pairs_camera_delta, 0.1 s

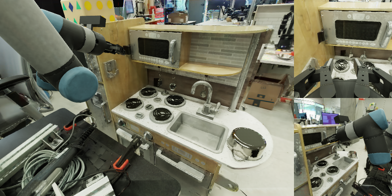R -125 -196 603, 44 -8 90, 88 22 -41, 42. Camera 514, -5 -84 -54

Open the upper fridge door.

position x=-73 y=+20 z=-6 rotation rx=+1.9 ry=-1.6 rz=-2.8 grip=+1
